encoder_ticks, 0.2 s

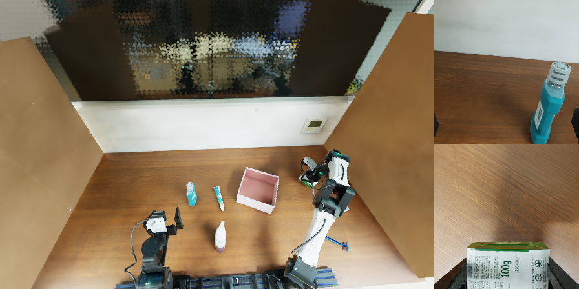R joints -36 149 139 -75 -22 -67, 460 -505 59, 29 26 -92, 55 -83 -6, 53. L joints 2 1 3 -8 2 -5, 240 250 191, 99 1 -10, 2 -99 12, 98. Camera -64 55 897, 70 -4 -71, -5 -100 1
1640,3749,3632,1192,1796,1283,53,2069,2055,2080,1958,2069,1988,98

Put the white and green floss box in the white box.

1636,3734,3637,1194,1799,1277,42,2069,2055,2080,1958,2069,1988,98
